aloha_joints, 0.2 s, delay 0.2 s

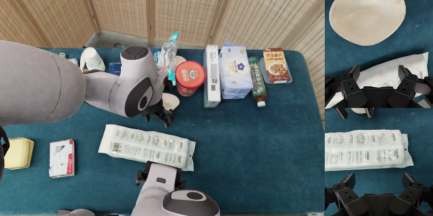R joints 28 -22 32 -174 -43 162 60, 212 1 126, 44 -5 -90, -11 -99 0, 85. L joints 30 17 -50 -141 -4 145 -44, 397 42 84, -22 -20 -95, -27 -93 26, 70. Camera 156 10 852, 36 2 -93, 13 -99 2
[0.515, 0.300, -0.875, -2.467, -0.064, 2.523, -0.772, 0.82, 0.482, -0.392, 0.551, -3.044, -0.754, 2.827, 1.044, 1.00]

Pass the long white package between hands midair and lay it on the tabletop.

[0.518, 0.299, -0.879, -2.467, -0.060, 2.522, -0.776, 0.82, 0.142, -0.226, 0.987, -2.926, -1.234, 2.744, 1.631, 1.00]
